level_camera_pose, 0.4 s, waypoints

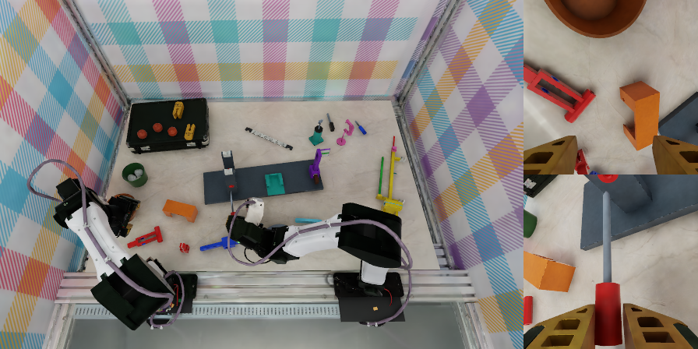R -96 889 350, -52 56 64, 79 60 11, 16. L -388 823 336, 14 92 37, 34 -39 86, 48. Camera 960, -1 87 50, 100 1 0
R476722337448556564579560511016 L403706334514592537534461586048

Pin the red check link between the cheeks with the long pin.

R476722337448556564579560511000 L399713329508597522501478598048
